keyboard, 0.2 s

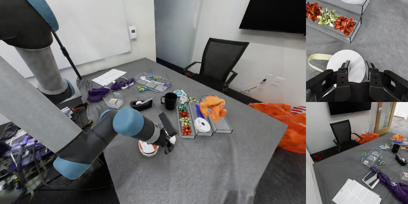R 51 469 235, 48 85 20, 34 4 -94, 31. Camera 537, -4 67 74, 100 6 0

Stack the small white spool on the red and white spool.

> r12 x31
